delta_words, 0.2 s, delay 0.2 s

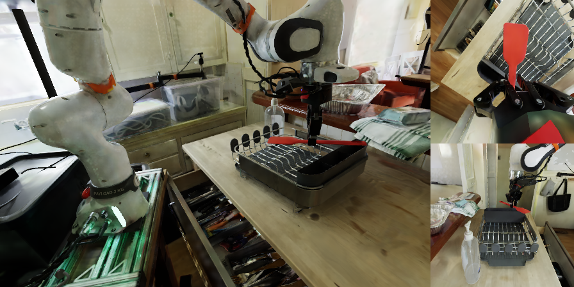R 253 283 565, -1 100 0, 31 0 95, 28. Camera 494, -5 43 90, 99 11 0

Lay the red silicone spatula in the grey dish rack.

R left 28 down 46 away 113 ccw 6 tipright 2 close 28
